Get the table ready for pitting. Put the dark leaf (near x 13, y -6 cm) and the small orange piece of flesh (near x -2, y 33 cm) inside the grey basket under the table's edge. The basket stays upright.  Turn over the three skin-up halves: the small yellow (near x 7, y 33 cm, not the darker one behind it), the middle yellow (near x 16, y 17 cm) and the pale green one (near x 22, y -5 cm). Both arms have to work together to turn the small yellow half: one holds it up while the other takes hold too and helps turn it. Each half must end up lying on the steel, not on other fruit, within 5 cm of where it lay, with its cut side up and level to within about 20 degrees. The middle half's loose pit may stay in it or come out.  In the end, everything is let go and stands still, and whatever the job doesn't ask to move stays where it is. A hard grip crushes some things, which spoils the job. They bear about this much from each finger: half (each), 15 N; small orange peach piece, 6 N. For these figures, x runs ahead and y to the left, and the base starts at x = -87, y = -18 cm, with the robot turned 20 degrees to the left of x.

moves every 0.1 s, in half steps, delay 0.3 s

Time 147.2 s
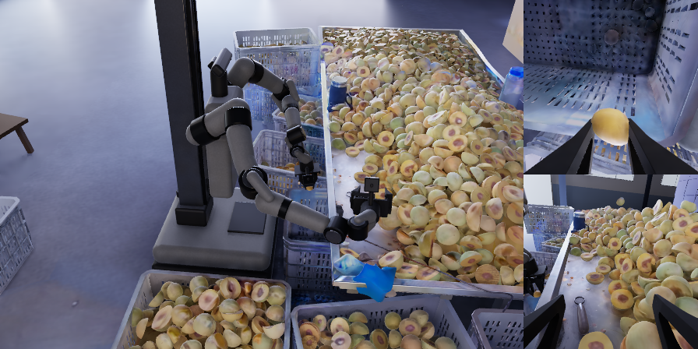C534 R584714543525497597596491474076e490701531 L547782632517599498401517503027e519702701

L497554494501500506500
L501566494501500506500e505522477
L504578496501500506500e503528473
L496552496
L497550492498500504500
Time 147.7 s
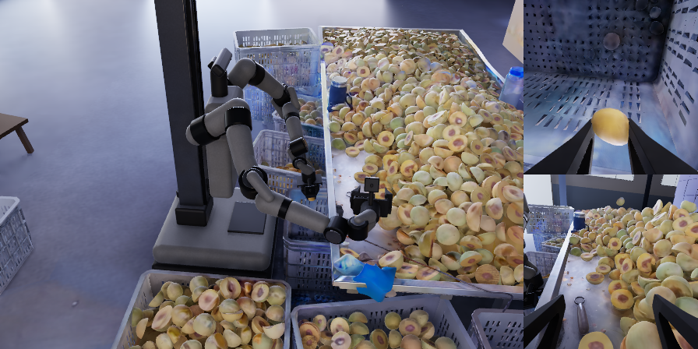C534 R584714543525497597596491474076e490701531 L550798632515599499401515503027e519708698

L503564492498502504500
L504578498501500506500
L496552496501500506500
L497550490499500506500
L503564490499500506500
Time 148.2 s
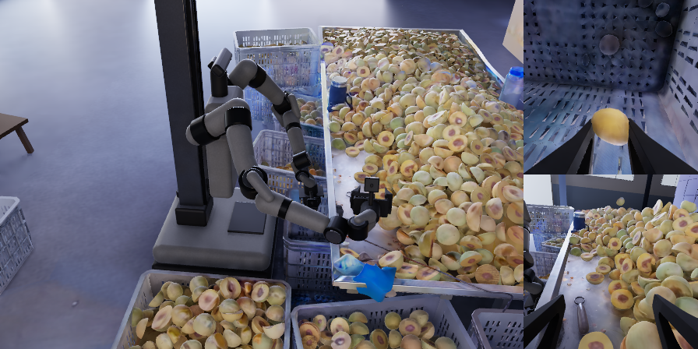C534 R584714543525497597596491474076e490701531 L552813633512599499401512503027e519714692

L504576496
L495552493
L495550489499500506500
L501562490
L504574496
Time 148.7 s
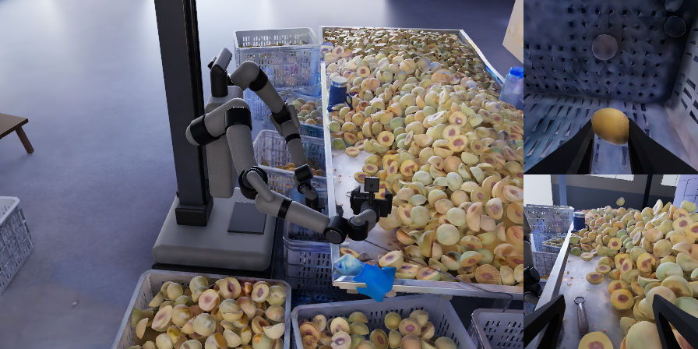C534 R584714543525497597596491474076e490701531 L552828633509600501400509502027e518722685

L489554493499500506500
L488546487499500506500
L499546488
L499544492
L487540493
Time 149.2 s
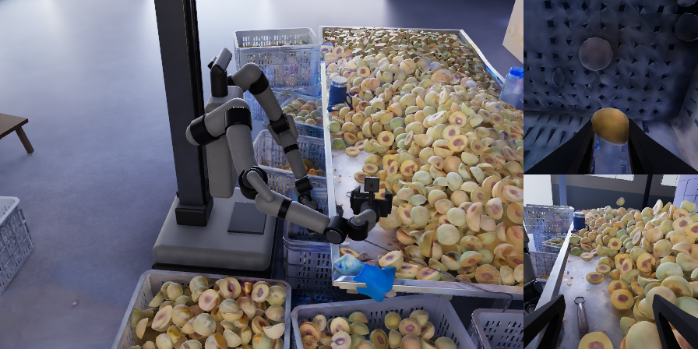C534 R584714543525497597596491474076e490701531 L553841632507600500400507503027e515728678

L491532491
L495522491
L493520491
L493520495
L494520497
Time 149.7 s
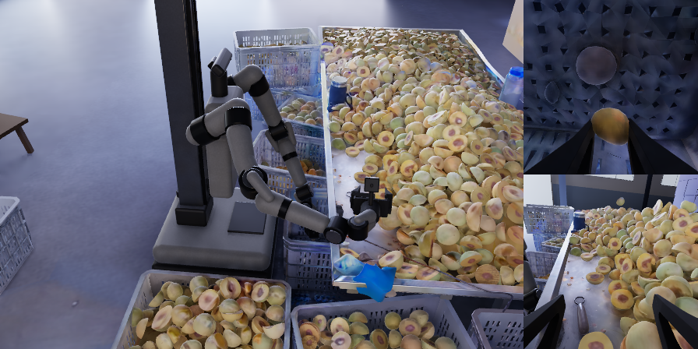C534 R584714543525497597596491474076e490701531 L554850632508600500400508503027e514732671

L493518495
L493518493498500504500
L493514493
L491508495
L493506495
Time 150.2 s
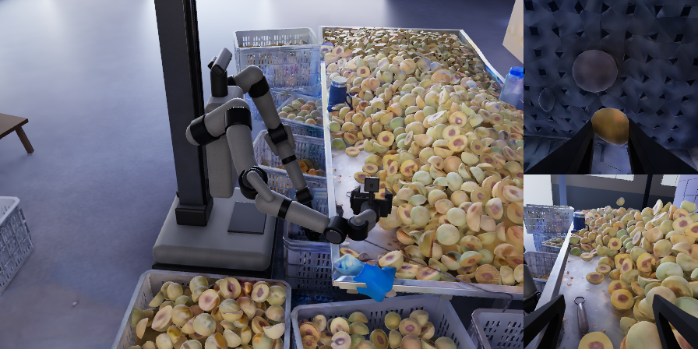C534 R584714543525497597596491474076e490701531 L554853632508600500400508503027e513734667

L493504495
L493504495
L494504497
L496504498
hold
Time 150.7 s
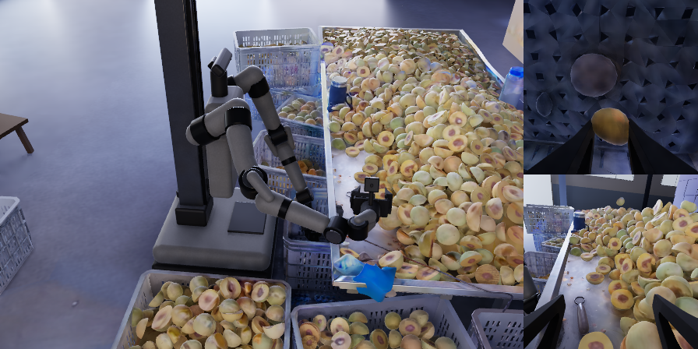C534 R584714543525497597596491474076e490701531 L554854632507600499400507503027e513734665

hold
hold
R498506504494500501461 L500502500500500502515
R497510508488500503461 L500502500500500500515
R494522515476498505475 L500500498500500500509
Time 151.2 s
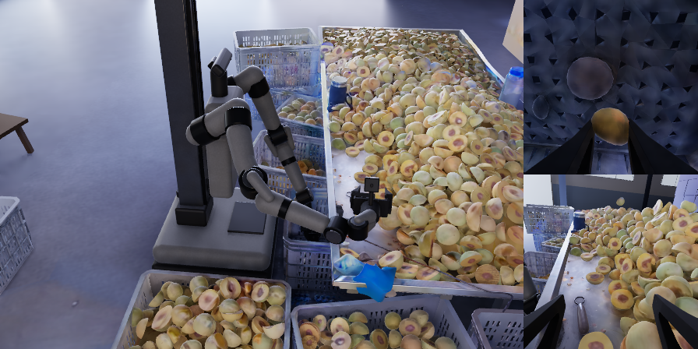C534 R584714543525497597596491474076e489700531 L553854631506600499400506503027e513734665

R490526515468500506500 L500498500
R488526519462500506500 L500476502
R490522519458498507500 L498452500
R493516513464500504500 L506436513
R493512513472500503500 L509430523
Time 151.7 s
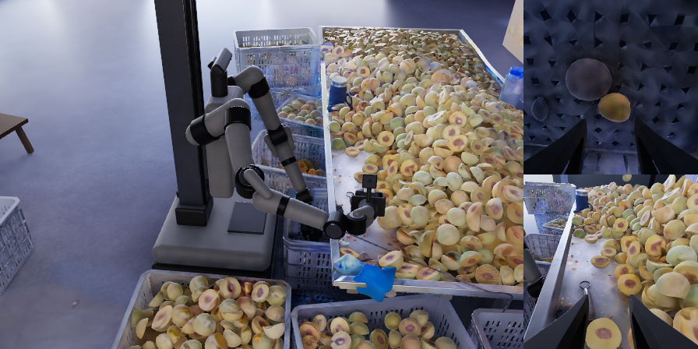C534 R582721548523517596597493478035e486697529 L552853629505600498400505503041e513733668

R491518511474500505500 L506430519
R496510504482500504500 L506458515
R496506504482500502500 L504456514502498496500
R495512509478500504500 L497442512
R494516515474500505500 L493430511502500498500
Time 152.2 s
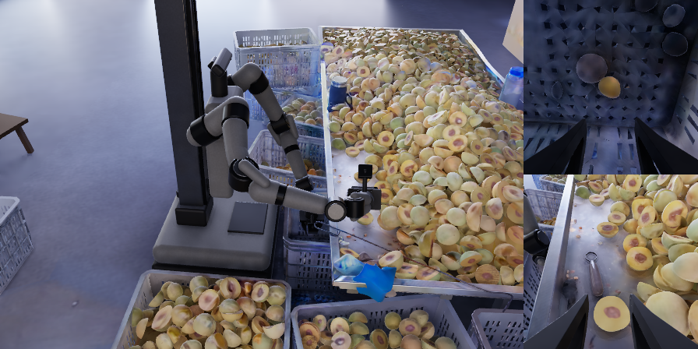C534 R580725553520540589598491482035e482689526 L552836629505600497400506504041e517726680

R499508506482500502500 L507450511
R497506506482500502500 L502454514504498496500
R495514507478500504500 L492444515504498496500
R494514515474498503500 L489430511
R499506508482500500500 L503450512
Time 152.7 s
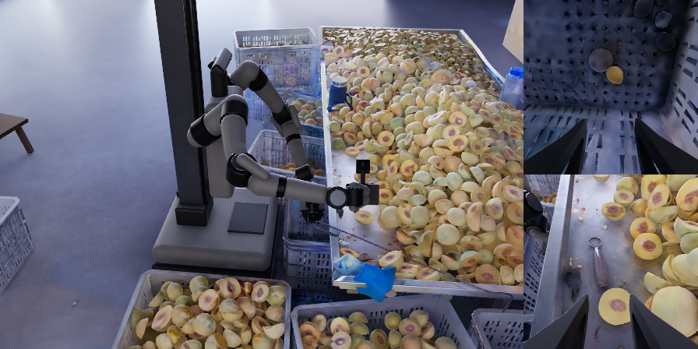C534 R579729555519556581598492483035e481684526 L551823629508600498400508503041e519719687

R497506506482500502500 L502452516502498496500
R494516505476500505500 L492442515502500496500
R493516513474500503500 L492430515
R499504510484500500500 L502452514
R499506506484500502500 L498454520
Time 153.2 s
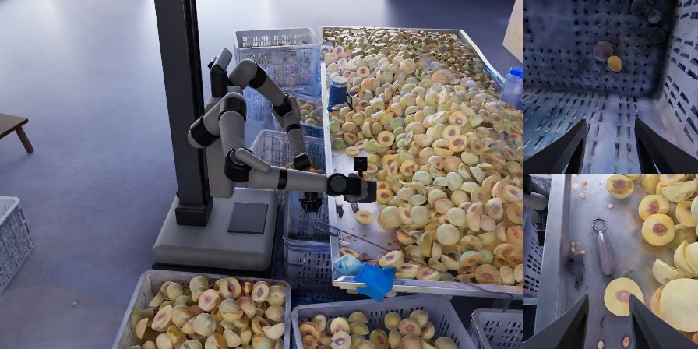C534 R577734558515571569599494486035e480680526 L548807630510599497401510504041e520712693

R496514504476500505500 L492444521502500498500
R494516517474498503500 L497428523
R502504514484498500500 L500452520
R501506512484498502500 L499456528504500498500
R497514510476500505500 L496446533
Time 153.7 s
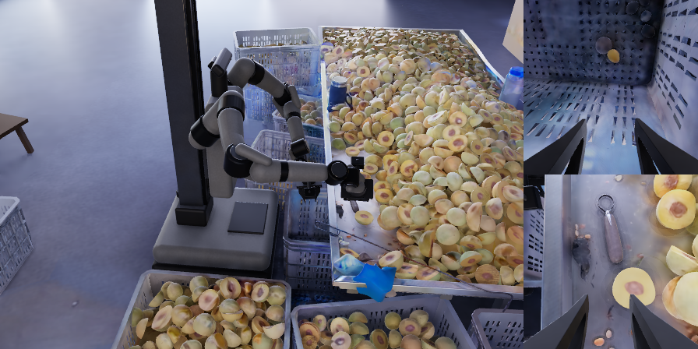C534 R575737561512583555599495487035e480677527 L547792632512599496401512505041e520702699

R494516521474498503500 L498434538504502500500
R497514525474496501500 L502444552
R500516516474498503500 L501454564502502502500
R500518518476498503500 L502460570
R499520522476498503500 L506462572502500504500
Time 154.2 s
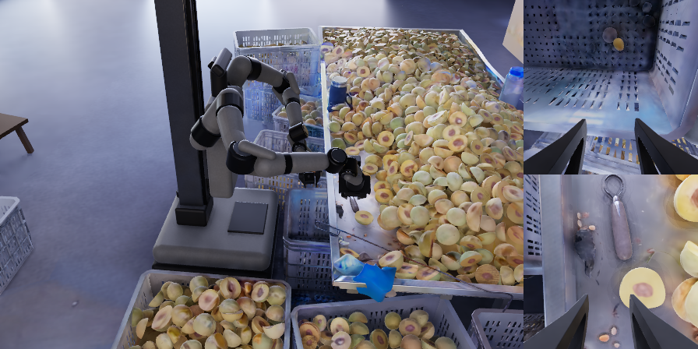C534 R574741564508592538599496489035e483676529 L548778638514599498401514507041e517690706

R499524522476498505500 L508466572502502502500
R499524522478496504500 L510466573504502500500
R502514516486496502500e517514508 L506476552
R502512514488498501500e515514508 L507478543502500500500
R499518510486500502500 L503482540500504502500
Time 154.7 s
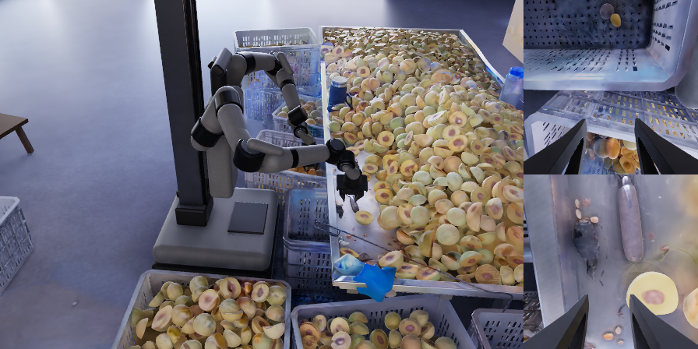C534 R573748568504598518599498490035e488676532 L549769655511599498401511509041e508674715

R498520514486498504500 L503480548
R497516512488498503500 L507482541
R505504507492500499500 L502488532
R504502502494500499500 L499492522500500502500
R502506500494500501500 L500494520
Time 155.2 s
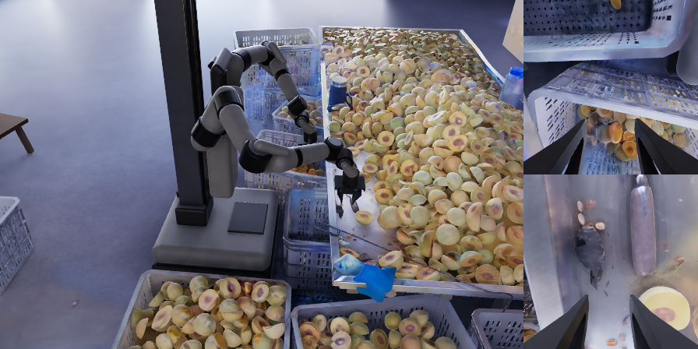C534 R572753572501600508600500492035e492679534 L551764664511599498401511511041e501667719

R502506502494500501500 L500496518
R502504502494500501500 L500496518
R502504502494500501500 L500496520
R502504500494500501500 L501496522502500502500
R502504500 L500496518
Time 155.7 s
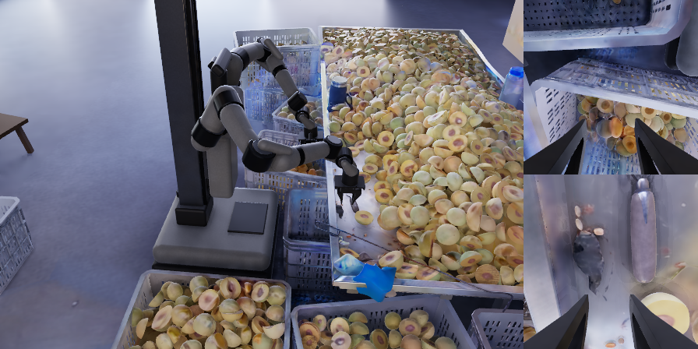C534 R572754573501600504600499492035e494679536 L551762667510599498401511511041e497664721

L499498512
R502498496 L499500506
R501498494 L497502506
R502498496 L496504504
L496504504
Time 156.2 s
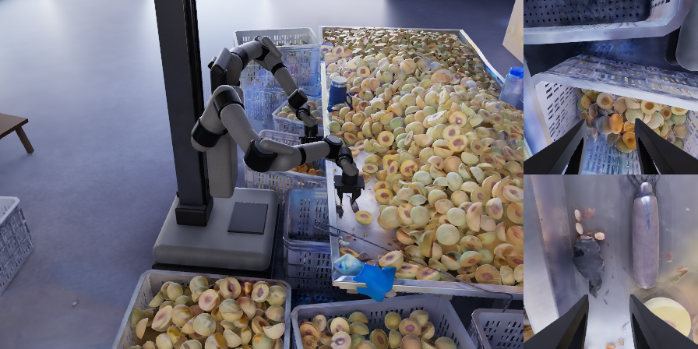C534 R573755574500600502600500492035e495679537 L551761670510599498401510512041e495663721

L498502504
L498502504
hold
hold
hold
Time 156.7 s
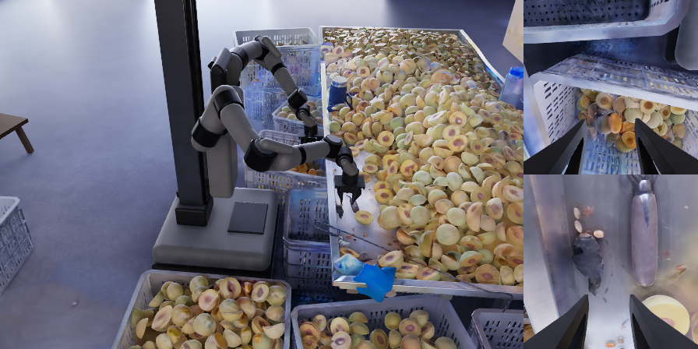C534 R573754573500600501600500492035e495679537 L551761670510600498401510512041e495662721

hold
R498506500498500500474
R496508502498500500474
R495512507500500500487
R493512511
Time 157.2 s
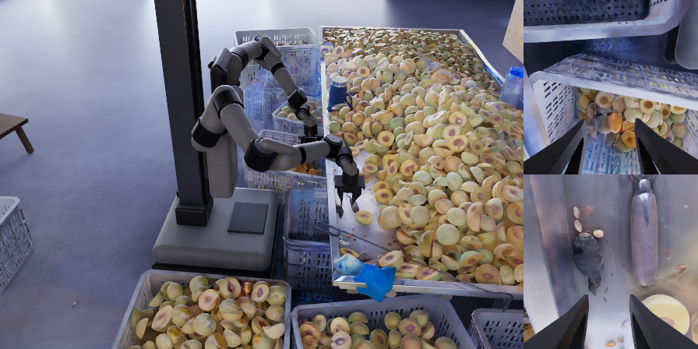C534 R573755573500600500600500492023e495679537 L551761670510600498401510511041e495662721

R493514511
R493514511
R493518509
R491518511
R491518511
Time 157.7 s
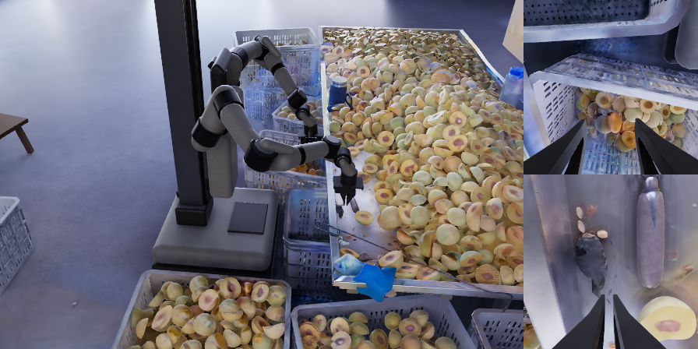C534 R572756573501600499600499491007e495679537 L551761670510600498401510511041e495662721

R493516511
R493516511
R493518509
R495520509
R495518509
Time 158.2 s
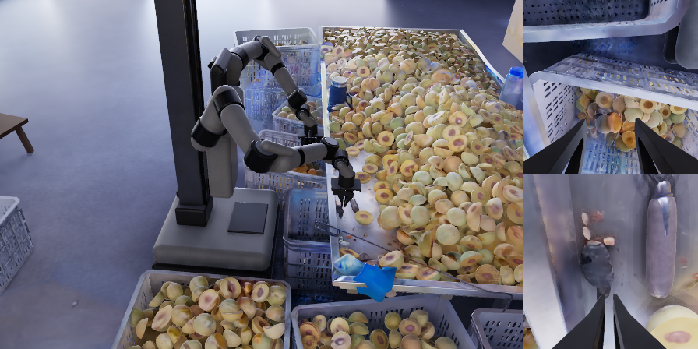C534 R570759574500600499600500491007e495681537 L551761670510600498401510511041e495662721

R497518508
R499518508
R497518506
R496518504
R498516504
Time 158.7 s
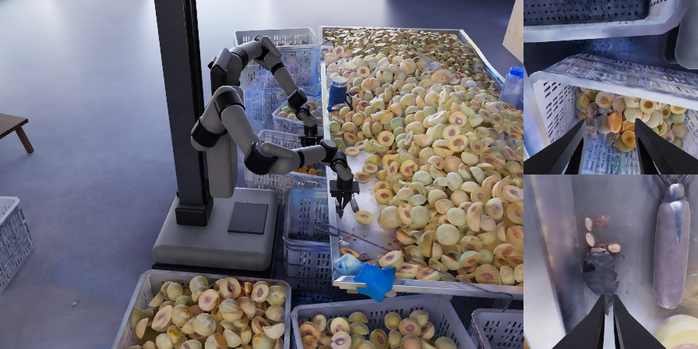C534 R569762575500600500600499491007e495682537 L551761670510600498401510511041e495662721

R500514504
R500514504
R500514504
R498514504
R499514506
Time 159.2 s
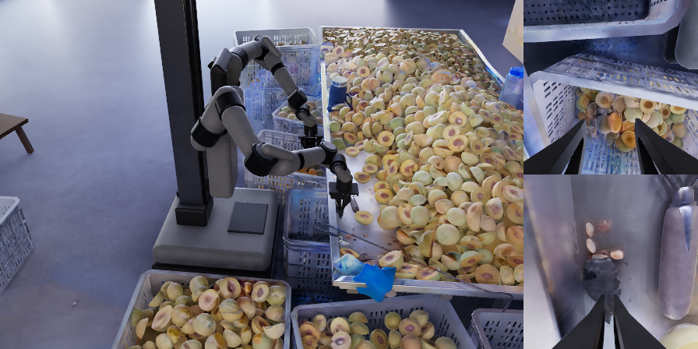C534 R569764575500600500600500491007e496683537 L551761671510600499401510511041e495662721

R499514506
R500514504
R500514504
R500500500
R500500500
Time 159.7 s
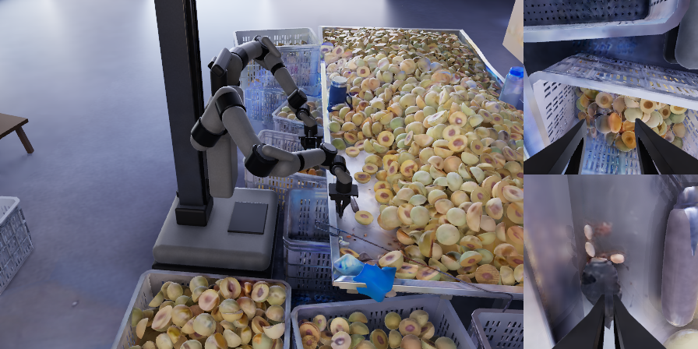C534 R569765576500600500600499491007e496684537 L551761671510600499401510511041e495662721

hold
R498504504
R498506504
R500506504
R508506499
R513506492
R515508486
R515508490
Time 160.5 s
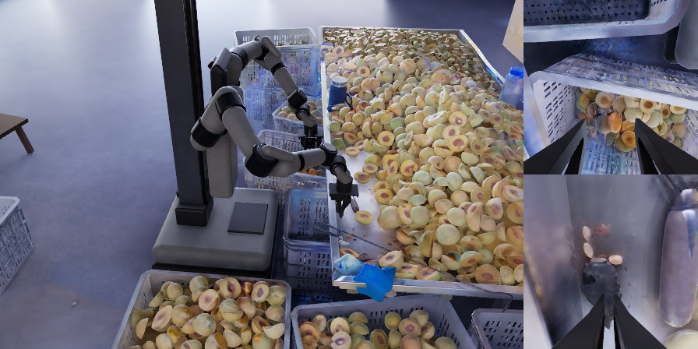C534 R569765575501600500600499492007e496684537 L551761671510600499401510511041e495662721

R515510492
R515512490
R507510495
R500510500
R496500502
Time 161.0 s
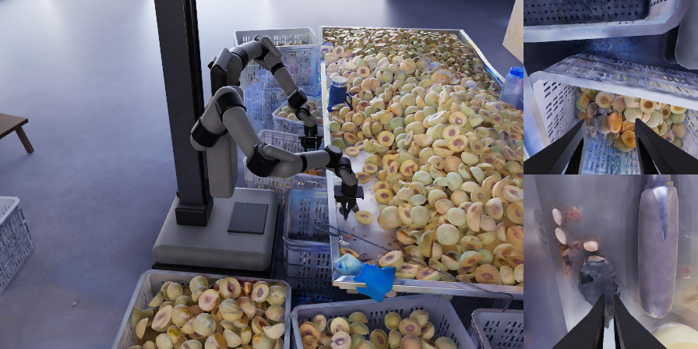C534 R574765572501600500600499492008e497685538 L551761671510600499401510511041e495662721

R496490502
R497468492500500500529
R498448482500500500529
R502462484498500500516
R503484494
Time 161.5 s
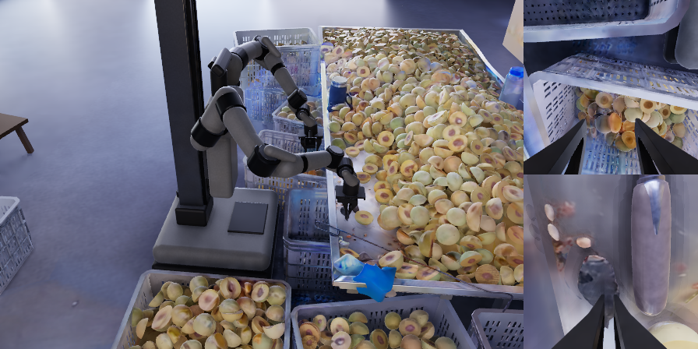C534 R574764572500600500600500492020e497684538 L551761671510600499401510511041e495662721

R498500504
R498504504
R498504504
R498504504
R498504504
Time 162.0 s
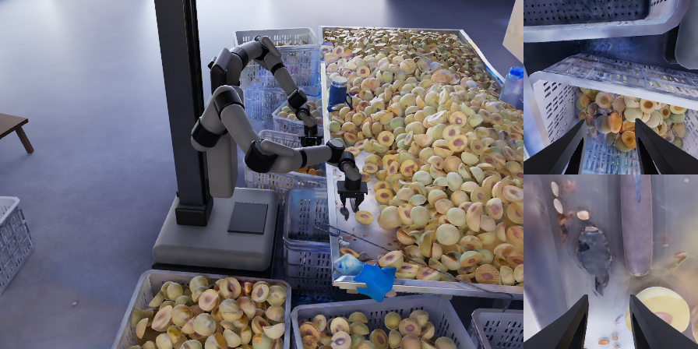C534 R575757569501600499600499491035e496681537 L551761670510600499401510511041e495662721

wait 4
R496506502
R496506504
R493510507502502500500
R493510509
R493510507
R494510505
R495512507
R494512505
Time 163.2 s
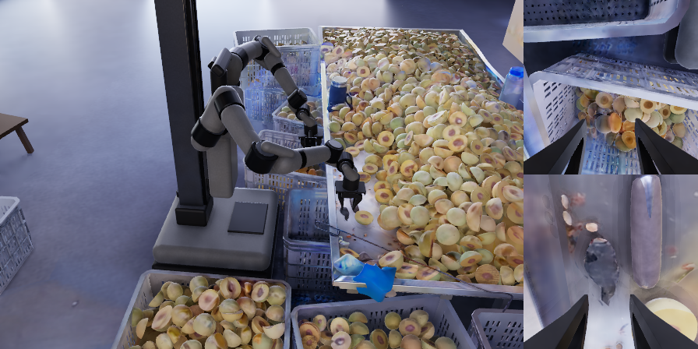C534 R573759571500600500600500492035e496681537 L551761670510600499401510511041e495662721

R496514502
R498514500
R498514500
R500514500
R502514500
